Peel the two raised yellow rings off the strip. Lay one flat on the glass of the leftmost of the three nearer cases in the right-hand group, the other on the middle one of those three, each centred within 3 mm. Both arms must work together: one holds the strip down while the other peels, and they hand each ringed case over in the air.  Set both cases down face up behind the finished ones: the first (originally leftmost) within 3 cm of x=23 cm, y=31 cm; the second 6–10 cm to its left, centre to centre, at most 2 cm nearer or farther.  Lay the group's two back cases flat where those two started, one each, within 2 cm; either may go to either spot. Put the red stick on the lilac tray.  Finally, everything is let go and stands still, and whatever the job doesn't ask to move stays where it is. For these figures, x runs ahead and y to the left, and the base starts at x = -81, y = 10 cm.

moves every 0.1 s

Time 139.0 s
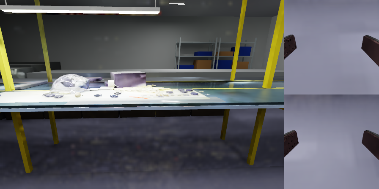C514 R597685381499569572600500502094e605643258 L396699363497569573600504501094e395645239 E500513

R500494499500500500495 L500494500500500500495
R498491497499500500495 L503489499500500500495
R498489498498500500490 L504488499500500500490
R499489498498500500490 L504489500500500499490
R499489498499500500490 L504489500500500499490
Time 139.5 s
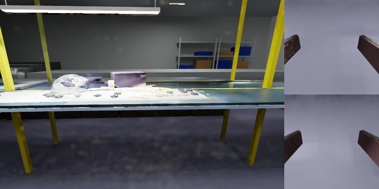C514 R597679380499570571600500502080e605642260 L396692363496569573600504502080e394645239 E500513

R498489497499500500490 L504488499500501500490
R498489497499500501490 L503488499500501500490
R499493498499500501490 L503491500499500500490
R499493498499500500490 L504491500499500499490
R498490498498500500490 L503489500500500499490
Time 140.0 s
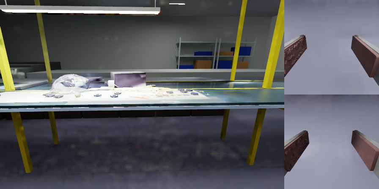C514 R596673379498571570600500502060e605642262 L396686362497569572600504501062e393645241 E500513

R498488498498500500490 L503488500500500500490
R499488498499500500490 L504488499500500500490
R498489498499500500492 L503488500500500500491
R498489498 L503488500500500500495
R499489498499500500500 L504488500
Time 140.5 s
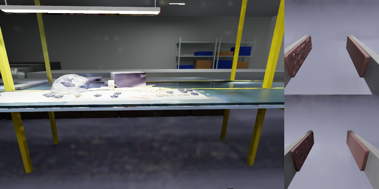C514 R596665378499572569600499502048e605641266 L397678362496569572600504501049e393645242 E500513

R499493498 L503491500
R499492498498500501500 L503491500
R498490497 L503489500
R498489498 L503488500
R499489498 L503488500
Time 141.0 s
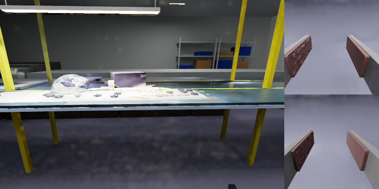C514 R596659377499573568600500502047e605639269 L397672362496569572600504501049e393644244 E500513

R499488498498500500500 L503488500
R498489498 L503487500
R498487498 L503486500
R498491498 L503490500
R499491498498499500500 L503490500
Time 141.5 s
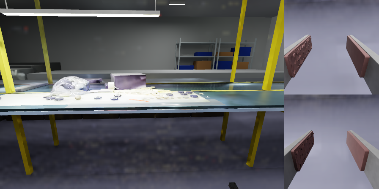C514 R596655376499574567600500502047e605637270 L398668360496569572600504502049e393642244 E500513

R499489498 L503488500
R498486498 L503486499500500499500
R498487497499500500500 L503486499
R498487498 L503486500
R498488498498500500500 L504486500
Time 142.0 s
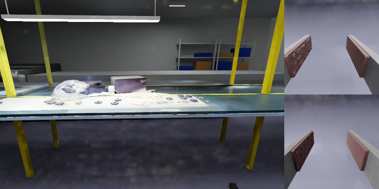C514 R596656375499575566600500502047e606637270 L399669361497569572600504501049e394643244 E500513

R498488498 L504486500
R499490498 L503489500e497488502
R499491498498500501500 L502490500e497488501
R498489498 L503488500
R498487498 L503486500
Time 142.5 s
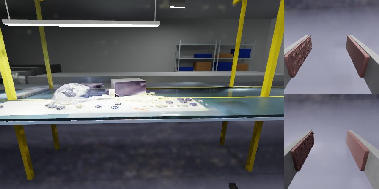C513 R597654376499577564600500501047e606635273 L400667363497569573600504501049e393641247 E500513

R498487498 L503486500
R498487497498500500500 L503486500
R499487497 L503486500499500499500
R499487498 L503486499
R498491498 L503489500
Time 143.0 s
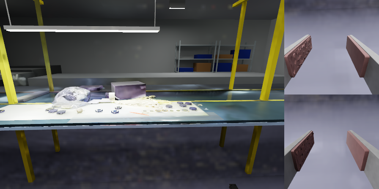C514 R598659377499578563600500501047e607639275 L402671365497570572600503501049e395645248 E500513

R498490498498500500500 L503489500
R499488498 L503488500
R498487498 L503486500
R498488498498500500500 L503486500
R498487498 L503486500
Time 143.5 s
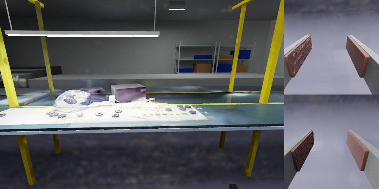C514 R592661372501579561600499500047e600641272 L396674363498570572600503500049e388648247 E500513

R498486498 L503486499
R499487497 L503486499
R499491498498500500500 L503490500
R498491498 L503490500
R498488498 L503487500
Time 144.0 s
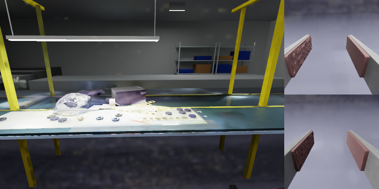C514 R596657372500580560600499500047e604637273 L400669362498569572600503500049e393643246 E500513

R498487498499499501500 L503486500
R498487498 L504486500
R498488497498500500500 L503486500
R498487497 L503486500
R498487498 L503486500
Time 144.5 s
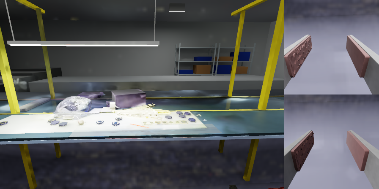C513 R598655377499581559600499503047e609634280 L404667363496569572600503503049e399641246 E500513

R498491498 L503490499
R499490498498500500500 L503490500
R499489498 L503487500500500499500
R498487498 L503485500
R498487498498500500500 L503486500
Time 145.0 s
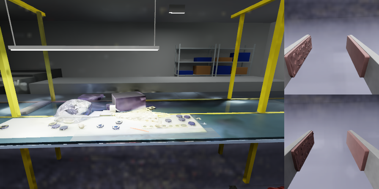C514 R595653370500582557600499502047e604631274 L401664359497570572600503502049e395638243 E500513

R498487498 L504486500
R498486498 L504486499
R498487497499499501500 L503486499
R498491498 L502490500
R498491498498500500500 L503490500
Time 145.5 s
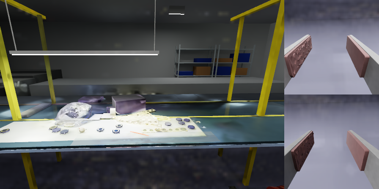C514 R594657370500583556600499501047e604635276 L402669362498570572600503501049e394642245 E500513

R499489498 L503488500
R498486498 L503486500499500499500
R498487497498500500500 L503486500
R498487498 L503485500
R498486498 L504486500
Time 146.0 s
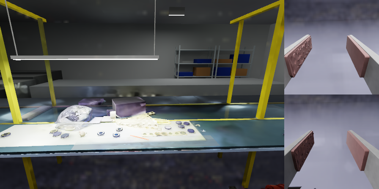C514 R595654367500584554600499502047e605632275 L403666357497570571600502502049e397639241 E500513

R498487497 L503486500
R498491498498500501500 L503489500
R499491498 L503489500
R499488498 L503488500
R498487498499499500500 L503486500
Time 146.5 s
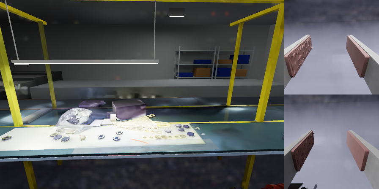C514 R594657366500585553600499501047e603634274 L403669359498570571600502501049e395642243 E500513

R498487498 L503486499
R498487498498500500500 L503486500
R498488497 L503486500
R498487498 L504486500
R498490498 L503490500
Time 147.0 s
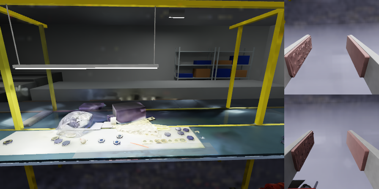C514 R598657367500586552600499501047e608633276 L408668360498570571600502501049e400642244 E500513

R498490498498500500500 L503490500
R499489498 L503487500
R498487498 L503486499
R498487497 L503486499500500499500
R499487497498500500500 L503486500
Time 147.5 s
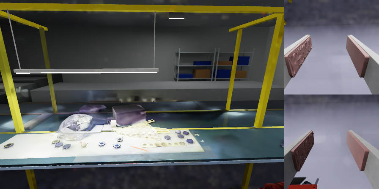C513 R596657366500587550600499502047e606633276 L406668359498570571600502501049e399642243 E500513

R498487498 L503486500
R498486498 L503486500
R498490498 L503489500
R498491498498500500500 L503489500
R499489498 L503487500
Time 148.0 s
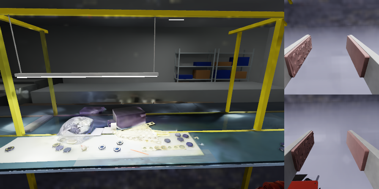C514 R594657367501588548600499501047e604633279 L405669362498570571600501501049e397642246 E500513

R498486498 L504486500
R498487497498499501500 L504486500
R498487497 L503486499
R498487498 L503486499
R498487498499500500500 L503486500499499499500
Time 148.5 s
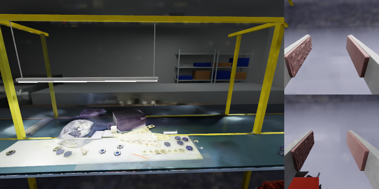C514 R595662365500588547600499502047e605637279 L407673360498570571600501501049e399646245 E500513

R498490498 L503490500e497489502
R497491496498500500500 L504492500495501500500e494490513
R496490494497500500500 L505494500491503500500
R496488494 L506492502490503500500
R497492496498500500500 L504495501493501500500
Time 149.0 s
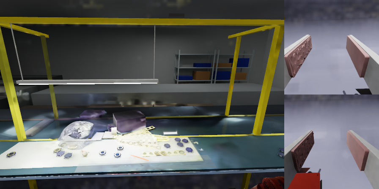C514 R593658362500590544600499501047e603635281 L408671360500579562600501499049e396643255 E500513

R497493495 L505494502493501500500
R496490494498500501500 L505494501490502500500
R496489494497500501500 L505492502490502500500
R497492496 L504495501493502500500
R496492496499499500500 L505494502493502500500
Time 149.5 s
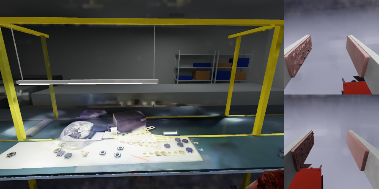C514 R592653360500591541600499501047e603632285 L409668360502588548600500495049e396639269 E500513

R496490494498499500500 L505494500490502501500e510488529
R496489494497500500500 L505492501489502501500e512486531
R497492496 L505495501492501500500
R497494497 L505492501497502500500
R497495497 L506489499498502500500
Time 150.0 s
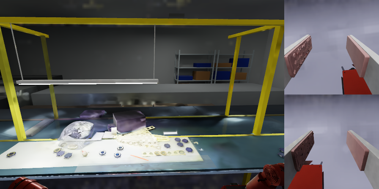C514 R591648357500592539600499501047e602630289 L411664359503594535600500491049e399634281 E500513

R497495497498500500500 L506487499498502500500
R497495496 L506487499499502500500
R497494497 L506487499499502501500
R497494496498499501500 L505488498498503501500
R498497497 L504492500
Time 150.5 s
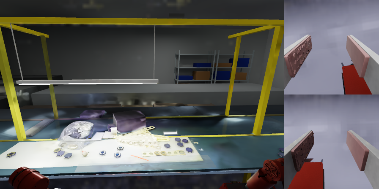C514 R590644356500593537600499501047e601628291 L413658358504595532599501487049e401630286 E500513

R498497498 L504492500499501500500e508496506
R497495497499500500500 L506489498499502500500e509494508
R497494497 L506487499499502500500
R497494497498500500500 L505488499498502500500
R497495497 L506488499498502500500
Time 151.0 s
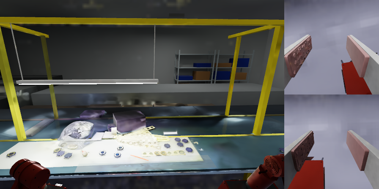C514 R589641354500594535600499501047e601626294 L415652357505596529598500483049e403627291 E500513

R497495497 L506489499
R498496497499499500500 L504491500499502501500
R498497498 L504492500
R498497498498500500500 L504492499499501500500
R498497498 L504493499
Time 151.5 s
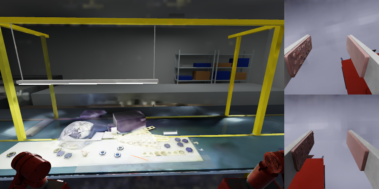C514 R589639353500594533600499501047e601624296 L417647357505596527598500480049e404624294 E500513

R498497498 L504494500499501500500
R498498498 L503495500
R498499498 L503495500500501500500
R498499498 L503496500
R498498499 L503496500499501500500
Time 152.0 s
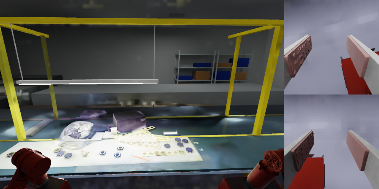C514 R588638352500594533600499501047e600623297 L418644356506596526597500478049e405623296 E500513

R498498499 L503496500
R498499498499500500500 L503496500
R498499498 L503496500499501501500
R498498499e504497503 L502496500
R499498499499499501500e505496503 L502495500
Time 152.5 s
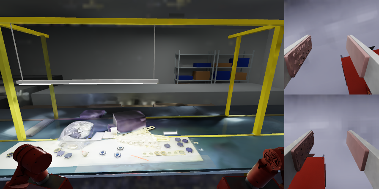C514 R587636352500595533600499501047e600622298 L419642356506597524597500476049e406621298 E500513

R499499499 L503496499
R498499499 L503496500499501500500e495496504
R499499498499500500500 L503496500e494495504
L501498500
hold
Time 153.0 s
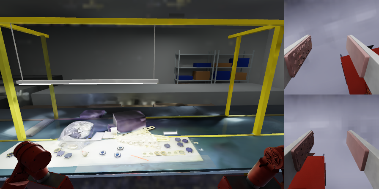C514 R587635351500595532600500501047e601622299 L420640356506597524597500475049e405619300 E500517

hold
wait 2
E500683
E500683
E500635
E500566
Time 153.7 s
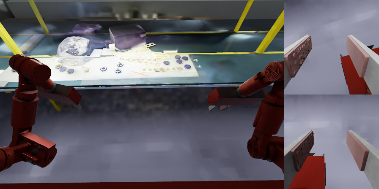C547 R586629344500595532600500501047e599615292 L418634349506597524597500475049e403613293 E500547

E500516
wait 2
B505500500
B510499500
B515499501
B518499501
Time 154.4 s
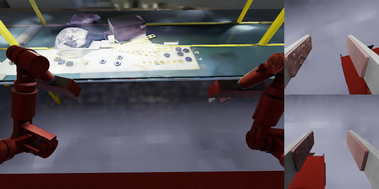C551 R587625345500595532600500502047e601611292 L419629349506597524597500476049e404608292 E500550

B518499501
B518499500
B518499500
B518499501
B518499501
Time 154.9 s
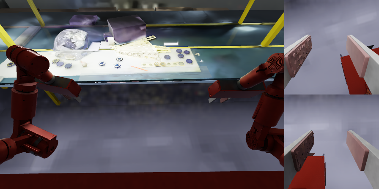C551 R587628345500595532600500501047e600614292 L419633350506597524597500475049e404612294 E500550

B518499501
B518498501
B518498501
B519498500
B519499500
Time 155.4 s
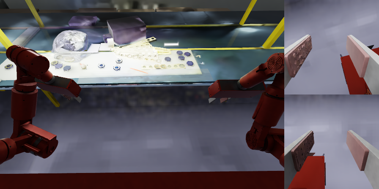C550 R586627345500595532600500501047e600613293 L419631350506597524597500475049e404610294 E500550

B519499501
B518499501
B518499501
B518499501
B518499501
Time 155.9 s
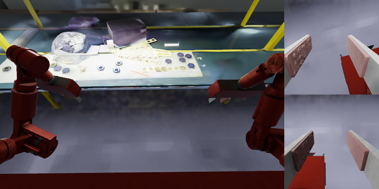C550 R587628351500595532600500502047e600614299 L419632356506597524597500475049e404611300 E500550

B518499500
B518498500
B518498501
B518498501
B518499501
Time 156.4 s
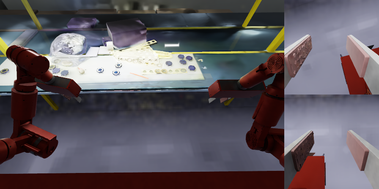C551 R587626346500595532600500501047e600612294 L419631351506597524597500475049e404610295 E500550

B518499501
B519499501
B519499501
B519499501
B518499500
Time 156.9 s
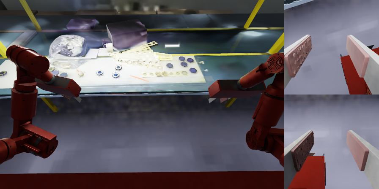C550 R588626342500595532600500502047e601612289 L420630346506597524597500475049e405609290 E500550

B518498501
B518498501
B518498501
B518499501
B518499501
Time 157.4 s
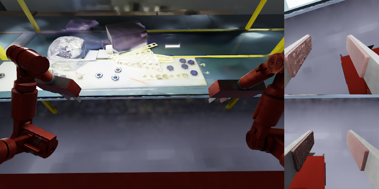C550 R589627345500595532600500502047e602613293 L421631349506597524597500476049e406610293 E500550

B518499501
B518499500
B518499501
B518499501
B518499501
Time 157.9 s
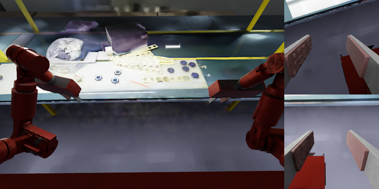C550 R588623347500595532600500502047e601609295 L420627352506597524597500475049e405606296 E500550

B518498501
B518498501
B518498501
B518499500
B518499500
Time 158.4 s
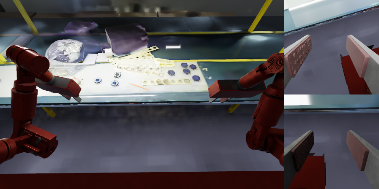C551 R587628347500595532600500502047e601614295 L420633352506597524597500475049e405612295 E500550

B519499501
B519499501
B519499501
B518499501
B518499501
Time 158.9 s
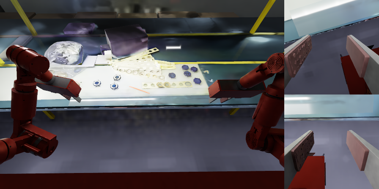C551 R586629346500595532600500501047e599615293 L418633351506597524597500475049e403612294 E500550

B518498501
B518498501
B518498501
B518499501
B518499500
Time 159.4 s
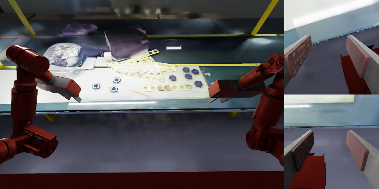C550 R584624348500595532600500502047e598610296 L417628352506597524597500476049e402607296 E500550

B518499501
B518499501
B518499501
B518499501
B518499501
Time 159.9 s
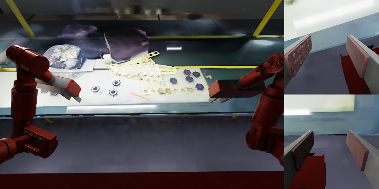C551 R589628344500595532600500501047e602614291 L421633349506597524597500475049e406612293 E500550

B518499500
B518499500
B518498501
B518498501
B518498501
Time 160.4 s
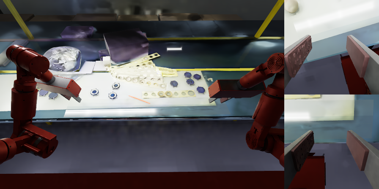C550 R586625346500595532600500502047e600611293 L419630350506597524597500475049e404609294 E500550

B518499501
B519499501
B519499501
B519499501
B518499500
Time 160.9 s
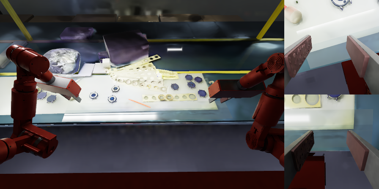C551 R586627346500595532600500502047e600613294 L419631350506597524597500476049e404610294 E500550

B518499500
B518499501
B518499501
B518499501
B518499501
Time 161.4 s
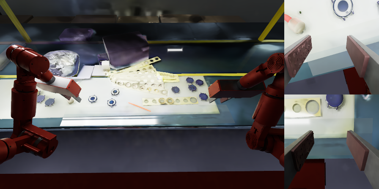C551 R586629345500595532600500501047e600615293 L419634350506597524597500475049e404613294 E500550

B518499501
B518499501
B518498501
B518498501
B518498500
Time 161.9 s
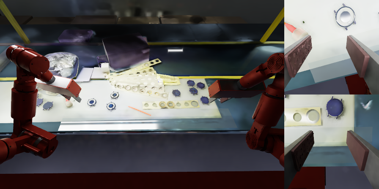C550 R589627349499595532600500503047e603613296 L421632350506597524597500477049e407611294 E500550

B518499500
B518499501
B518499501
B518499501
B518499501
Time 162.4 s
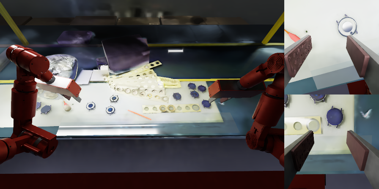C550 R586624347500595532600500501047e599611295 L418629353506597524597500474049e403608297 E500550

B518499501
B518499501
B519499500
B519499501
B519499501
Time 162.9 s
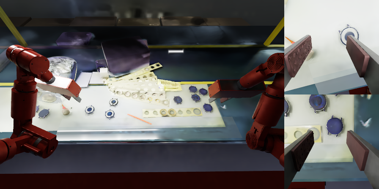C551 R584626342500595532600500502047e598612289 L417630346506597524597500475049e402609290 E500550

B518499501
B518499501
B518499501
B518499500
B518499500
